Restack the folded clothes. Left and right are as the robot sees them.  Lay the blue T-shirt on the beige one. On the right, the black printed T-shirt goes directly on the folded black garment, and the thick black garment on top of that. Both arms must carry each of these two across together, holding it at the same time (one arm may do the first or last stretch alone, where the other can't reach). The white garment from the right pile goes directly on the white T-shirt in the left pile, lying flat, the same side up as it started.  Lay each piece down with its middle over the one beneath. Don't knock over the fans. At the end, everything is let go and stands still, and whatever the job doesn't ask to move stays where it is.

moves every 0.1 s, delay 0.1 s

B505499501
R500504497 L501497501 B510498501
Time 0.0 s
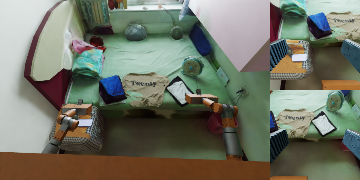C552 R602681383502567574600499498088e604644251 L411695371502569573600500497088e402646240 E500552

R500504497 L501497501 B515498500
R499502498 B518497500
R500502498 B519496500
R500503498 B519496500
R500502499 B518496500
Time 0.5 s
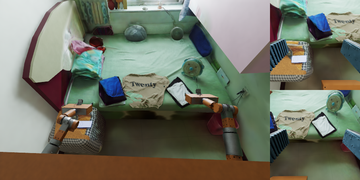C553 R603690385503567574600499497088e603654252 L412705375503569573600500496088e401656243 E500552

B518496500
B518496500
B519496500
B519496500
B519496500
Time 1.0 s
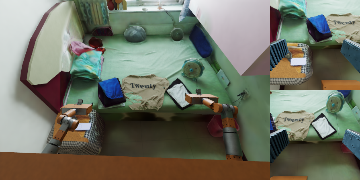C552 R604687385502567574600499498088e605650253 L412701374503569573600500497088e403652242 E500552

B519496500
B518496500
B518496500
B518496500
B519496500
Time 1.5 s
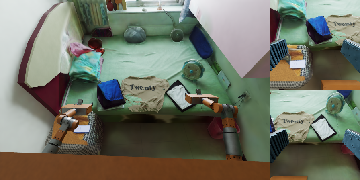C552 R601686386503567574600499497088e602649254 L410700376503569573600500496088e400651244 E500552

B519495500
B519495500
B519495500
B519496500
B519496500
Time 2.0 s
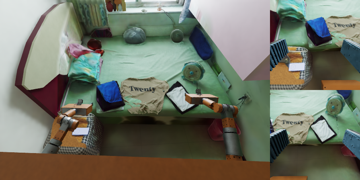C553 R605688384504567574600499496088e603651252 L413702377504569573600500494088e401653245 E500552

B518496500
B518496500
B518496500
B519496500
B519496500
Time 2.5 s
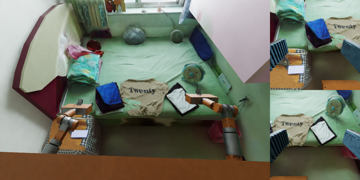C553 R602686385502567574600499499088e605650253 L411701373502569573600500497088e403652240 E500552

B519496500
B519496501
B518496500
B518496500
B518496500
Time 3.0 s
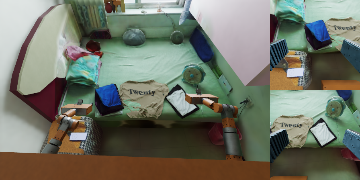C553 R603687377503567574600499497088e604650245 L412701368503569573600500496088e402652236 E500552

B519496500
B519496500
B519496500
B519496500
B519496500
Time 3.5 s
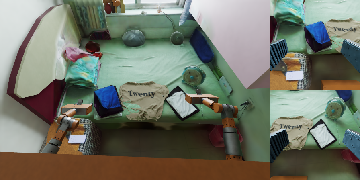C553 R601689381503567574600499496088e600652248 L409703372504569573600500495088e398655240 E500552

B518496500
B518496501
B518496501
B519496500
B519496500
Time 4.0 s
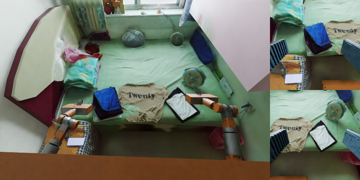C553 R600690388503567574600499497088e601654256 L409705378503569573600500496088e399656246 E500552

B519495500
B519495500
B519496500
B519496500
B519496500
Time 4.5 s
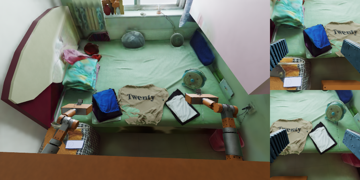C553 R600693383502567574600499498088e601656250 L409707372503569573600500496088e399658240 E500552

B518496500
B518496500
B518496501
B518496501
B519496500
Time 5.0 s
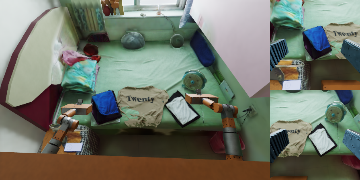C553 R602687381504567574600499496088e601650248 L410701373504569573600500495088e399652241 E500552

B519496500
B519496500
B519496500
B519496500
B519496500
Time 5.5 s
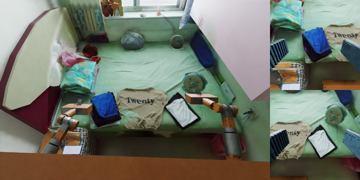C553 R604686383503567574600499497088e605649250 L413700373503569573600500496088e403652241 E500552

B518496500
B518495500
B518495500
B518496500
B519496500
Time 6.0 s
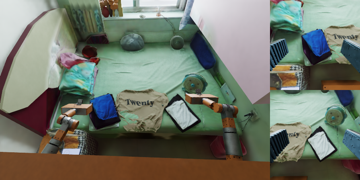C552 R602687385502567574600499498088e604650252 L411701373502569573600500497088e402652241 E500552

B519496501
B519496500
B519496500
B519496500
B519496500
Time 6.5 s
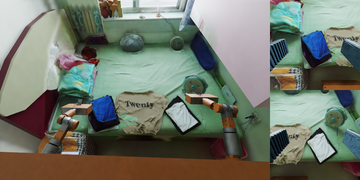C553 R601686383502567574600499497088e602650251 L410701372503569573600500496088e400652240 E500552

B518496500
B518496500
B518496501
B519496500
B519496500
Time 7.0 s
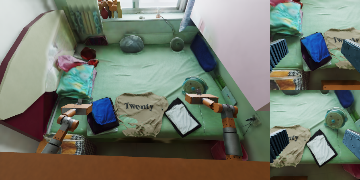C553 R603687383502567574600499498088e604651250 L412702372503569573600500497088e403653240 E500552

B519496500
B519496500
B518495500
B518495500
B518496500
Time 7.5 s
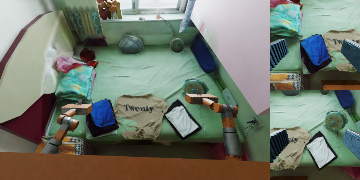C553 R603687384503567574600499497088e602651252 L411702375503569573600500496088e400653243 E500552

B519496500
B519496500
B519496500
B519496501
B519496500
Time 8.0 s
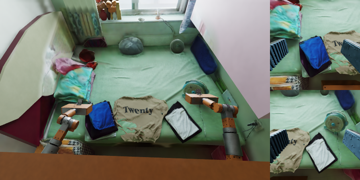C553 R600689383502567574600499498088e601652250 L409703371503569573600500497088e400654239 E500552

B519496500
B519496500
B518496500
B518496500
B518496500
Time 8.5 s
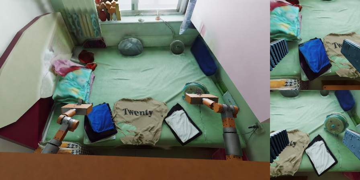C553 R600686386503567574600499497088e600650254 L408701376503569573600500496088e398652244 E500552

B518496500
B519496501
B519496500
B519496500
B519495500
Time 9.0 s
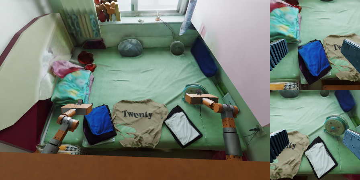C552 R600687384502567574600499497088e601650251 L409701373503569573600500496088e399652241 E500552

B519495500
B518496500
B518496500
B518496500
B519496500
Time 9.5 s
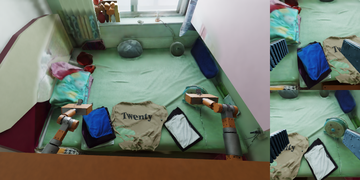C552 R601686384503567574600499497088e601649252 L409700374503569573600500496088e399651242 E500552

B519496501
B519496500
B519496500
B519496500
B519496500
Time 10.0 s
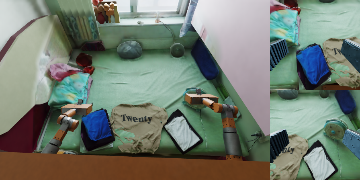C553 R602687383503567574600499497088e602650250 L410701373503569573600500496088e400653241 E500552

B519496501
B513496500
B508497500
hold
hold
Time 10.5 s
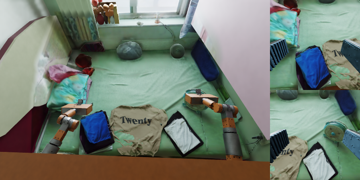C552 R603684382504567574600499496088e603648249 L412699374504569573600500495088e400650242 E500552

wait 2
R499505498e500500498
R496521493499500500500e501501493
R493543485497500501500e503502487
R491562475496501501500e504503481
R491577463495501501500e505503476
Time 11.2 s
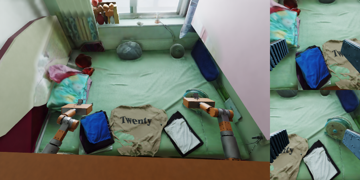C552 R600704376503569572600501495088e603649243 L412699374504569573600500495088e400650242 E500552

R492588449494500501500e506502472
R494593435493500500500e506502470
R497593423492500500500e507501469
R501588414493500500500e507499469
R505579409494500499500e507498470
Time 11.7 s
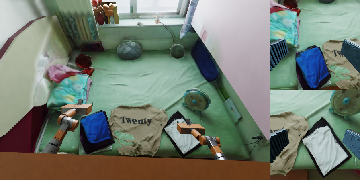C552 R596747344503576565600501495088e606649230 L412699374504569573600500495088e400650242 E500552

R508569407494500499500e506497471
R510555413494499499500e506497475
R510541424495499499500e505497479
R509528443497500500500e504497484
R506516465498500500500e502498491
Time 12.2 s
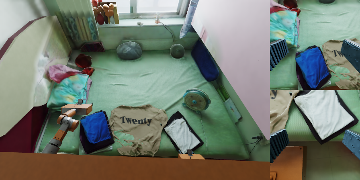C552 R599775300503581558600500495088e608648217 L412699374504569573600500495088e400650242 E500552

R502505487e501499496
hold
hold
hold
hold
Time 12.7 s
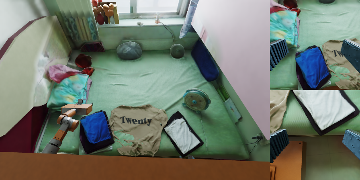C552 R599776297502582557600500496088e608648216 L412699374504569573600500495088e400650242 E500552

R500501500502500500500
R500503500504500500500
R500505500507500500494 L500500500500500500494
R500507501510500500494 L500500500500500500494
R499508500511500500491 L500500500500500500491
R499508501512500500493 L500500501500500500493
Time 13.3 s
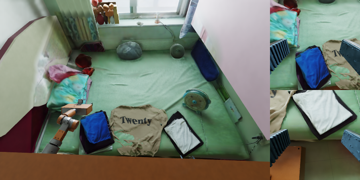C552 R601778298504572570600500495081e603650223 L412699374504569573600500495081e400651242 E500552

R498508501512500500491 L500500500500500500491
R497504505511499500494 L500500500500500500493
R499507501508499500500 L500502501
R500508500509500500493 L500500500500500500494
R500506499508500499493 L500496500500500500494
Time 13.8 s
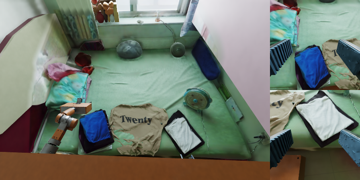C553 R597775299503558581600500496072e593654234 L409696371503569572600499497071e397653240 E500552

R499507499508499499500 L501495500
R500508499510500500493 L500494500500500500493
R500507499508500500494 L500493499500500500494
R499507500508499500500 L500492499
R500508499510500500493 L501492499500500500493
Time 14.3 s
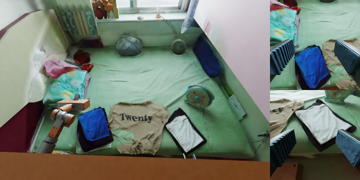C553 R599769294504546589600500496065e595656227 L411687367503569572600499497065e398655238 E500552

R500506499508500500493 L500491499500500500493
R499507499508499500500 L500491499
R501507499508500500494 L500490499500500500493
R500506499507500500494 L500491499500500500494
R500507499510500499500e495525494 L500491499
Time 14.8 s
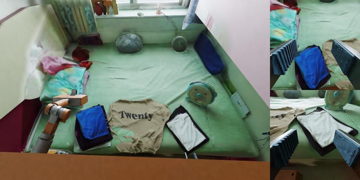C552 R594760303505533594600500495055e588657233 L406676378504569572600499496055e392655254 E500552

R500505500508500499493 L500490499500500500493
R496507500509498500493 L500491499500500500493
R500506499508499500500 L500491499
R500506499508500500500 L500491499
R500507499510500500494 L500491499500500500494
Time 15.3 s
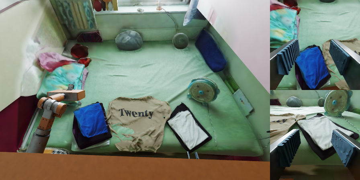C552 R599749302503520598600500497050e593656230 L409662372502569572600499498049e397653254 E500552

R500506500508500500494 L500491499500500500494
R500507500509500500500 L500491499
R500505499508500499494 L500490499500501500494
R500505499508499499494 L500491499500501500494
R500507499509499500500 L500491499
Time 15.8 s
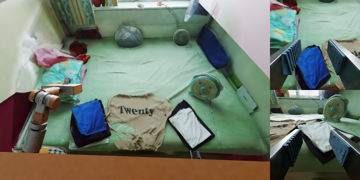C553 R598740298504506600600500496041e592657225 L409651370504569572600499496040e396652260 E500552

R500506500508500500500 L500490499
R500505499506500500500 L500490499
R501501499502500500500 L500491499
R500496500499500500500 L500491499
R499489500497500500500e559489441 L500490498e502500512
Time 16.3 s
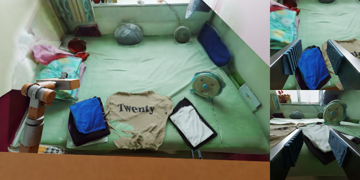C553 R600731299504500600600500496041e598653221 L412639373504568573600498496040e398648268 E500552

R499486500495500499500e575487424 L500492498e502504513
R500478495493498500500e568481431 L500497501
R503477494493498500500e547478452
R504480498495500500500 L500498499
R503487498495500499500 L500498500
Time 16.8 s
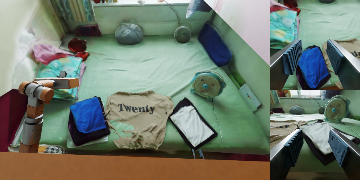C553 R599723299503513599600500497041e619644198 L411638372504569572600499496040e398647270 E500552

R502486499495500500500
R502486501495501500500
R502485500495500500500
R502486500495500499500
R503487500495500499500
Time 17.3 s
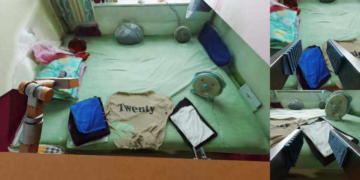C553 R599717300503523597600500497041e625638190 L411638372504569572600499496040e398647270 E500552

R502489500496500500500
R502490500496501500500
R502491500497501500500
R502492500497500500500
R502493500497500499500
